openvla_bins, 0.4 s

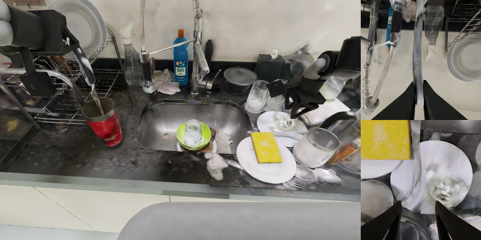R 361 -28 578, -1 68 74, 1 -74 68, 40. L -234 -167 387, 18 -20 96, -98 -6 17, 8. Base. Camera 529, -1 -69 -72

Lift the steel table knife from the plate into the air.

130 140 138 125 129 128 112 128 128 128 128 128 128 0 128 128 128
